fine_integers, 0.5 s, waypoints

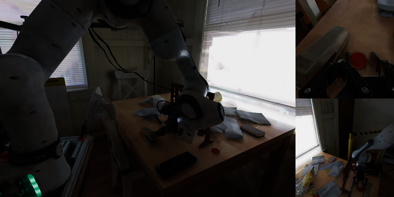R 425 240 16, -52 64 -56, 79 61 -3, 45. Camera 260 -430 422, 15 94 -31, 99 -16 0
42456,23983,1555,-9852,-19788,-4869,4526

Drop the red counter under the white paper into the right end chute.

42533,24019,1309,-9809,-19800,-4849,1971
